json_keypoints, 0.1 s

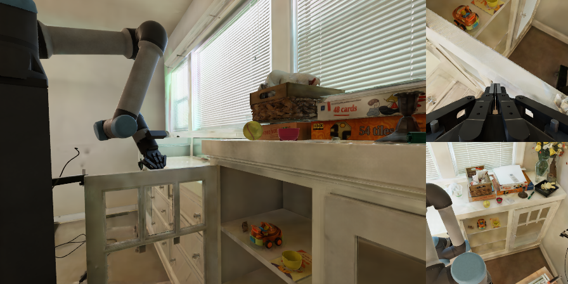R 421 1 -128, 20 -50 -84, -93 -35 -1, 2. Camera 23 -746 21, 67 74 -3, 74 -67 -2
{"arm": {"points": [396.8, 61.1, -26.8, 430.7, 4.7, -127.6, 410.6, -3.0, -127.8]}}

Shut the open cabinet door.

{"arm": {"points": [372.7, 2.6, -30.6, 415.0, -53.7, -128.3, 397.2, -63.3, -128.3]}}
